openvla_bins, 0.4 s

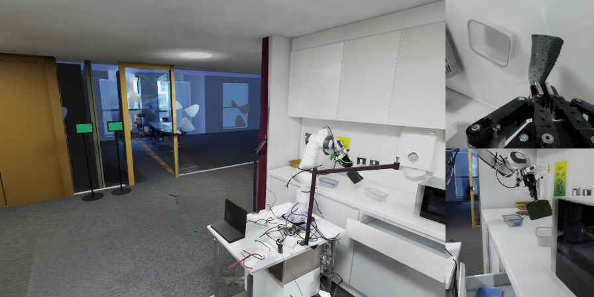R 1222 208 2222, 40 88 -23, -32 37 87, 6. Camera 862, 0 -98 -22

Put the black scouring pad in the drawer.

116 148 39 187 188 136 0
